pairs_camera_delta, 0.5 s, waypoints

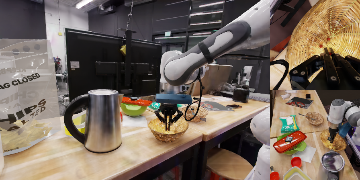R 154 178 642, 0 98 17, -99 -3 16, 7. Camera 323, 4 -98 -17

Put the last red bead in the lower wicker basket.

position x=-12 y=+15 z=-1 rotation rx=-0.6 ry=-1.6 rz=+1.9 grip=-7
